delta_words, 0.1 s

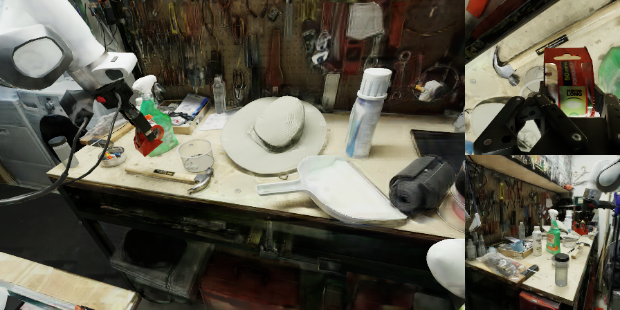R -258 288 541, 23 95 23, -66 -2 75, 56. Camera 450, -4 57 82, 100 8 0

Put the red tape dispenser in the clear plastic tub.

R right 85 down 10 away 46 tipaway 2 cw 2 tipright 5 close 40
